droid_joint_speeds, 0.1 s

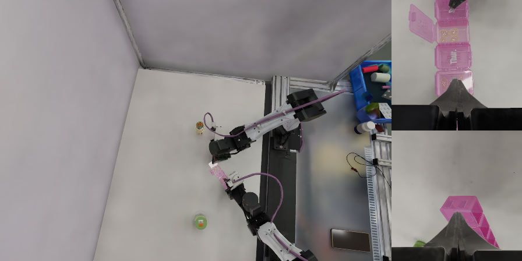R joints 29 97 53 -24 4 100, 316 -107 34, 38 12 -92, -88 -27 -40, 0. L joints -56 99 32 41 -6 -2, 252 -26 41, 59 -67 -45, -76 -65 -2, 0. Camera 384 42 1044, 3 -27 -96, -99 -14 0

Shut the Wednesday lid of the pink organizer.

[0.02, 0.00, -0.01, 0.03, 0.05, 0.00, 1.00, 0.00, 0.04, -0.01, 0.06, 0.00, -0.01, 1.00]
